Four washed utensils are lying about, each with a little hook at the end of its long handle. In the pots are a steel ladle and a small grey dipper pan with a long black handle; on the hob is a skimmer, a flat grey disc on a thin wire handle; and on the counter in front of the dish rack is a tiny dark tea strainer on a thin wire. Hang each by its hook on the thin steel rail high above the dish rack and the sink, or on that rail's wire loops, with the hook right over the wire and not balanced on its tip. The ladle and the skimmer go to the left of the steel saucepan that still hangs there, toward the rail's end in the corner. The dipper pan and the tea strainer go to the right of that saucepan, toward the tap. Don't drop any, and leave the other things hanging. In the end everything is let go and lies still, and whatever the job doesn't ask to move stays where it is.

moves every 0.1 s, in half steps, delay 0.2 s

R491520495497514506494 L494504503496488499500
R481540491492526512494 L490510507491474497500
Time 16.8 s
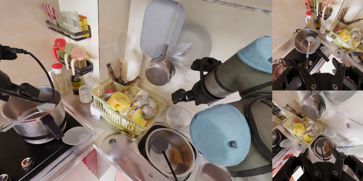C538 R560590350498587549600499505088 L415596339501589546600495508088

R466572481486548520483 L481516515484452496491
R457588478485560524488 L476520519482438496491
R454592476485562524480 L472524521477426498485
R460580478486554520490 L471528522479422499493
R458584477486558520479 L472528523479420502487
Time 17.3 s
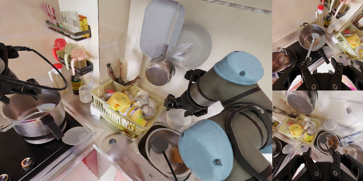C538 R554603346501591542596511474071 L412600341491593535592495539079

R451594473485566522487 L472530526480420503493
R445606470485576522475 L474532525479420508487
R443606468485576522486 L474534525480418509493
R440610468484580520476 L475534523481416515487
R440610465484580520488 L475536526482416516492
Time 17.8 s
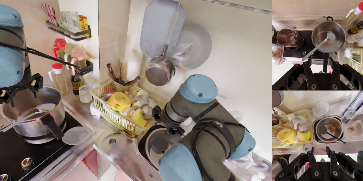C538 R543624340504595530567520429043 L406607346474596507550507586063

R438612466485584519488 L475538526482416519486
R438614466486584517500 L475538526482416522492
R437616470485588516500 L477538525481414523489
R438618472483590515500 L477540527481416526500
R447612486483590512500 L477540527479414527500
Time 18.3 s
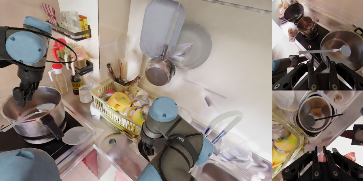C538 R529650333504599515506515401025 L400616352468591472483524596045

R455604498483586509500 L478542526480414530500
R470576508487566507500 L478542526478412532500
R480556509489548506500 L478544526480412533500
R493524507494522503500 L479542527478414535500
R497512503497510500500 L481542526475414535500
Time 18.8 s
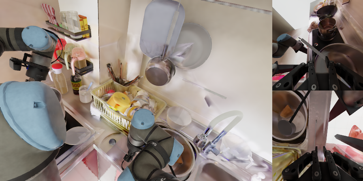C538 R519672331501600502445502417025 L395626358480577439422525557041

L484538526477420533500
L485536524477426530500
L489526517484446523500
L492520514488462516500
L496508507495482509500
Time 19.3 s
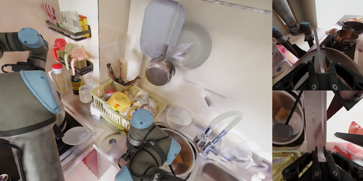C538 R518674332501600500439500421025 L391635364510561421401504490041

L497504503497494503500
hold
hold
hold
hold
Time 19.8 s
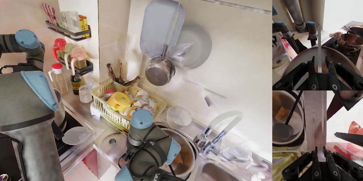C538 R518674332500600500439500421025 L391636364514559421401500483041

R504514507 L502510486
R510528512 L503520470
R520552522 L507530455
R526566528 L507532452
R523572525 L507530457
R517570519 L505524466
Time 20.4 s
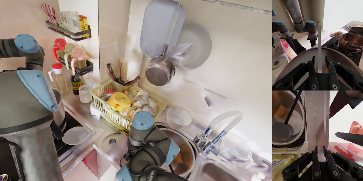C538 R520680334500600500439500421025 L392640359514559421401500483041

R509554508500500500494 L502512480500502500460
R506544503500500500494 L501504490500502500460
R501522499500500500494 L499500499500500500460
R500512500 L500500500500500500475
L500484497500500500483
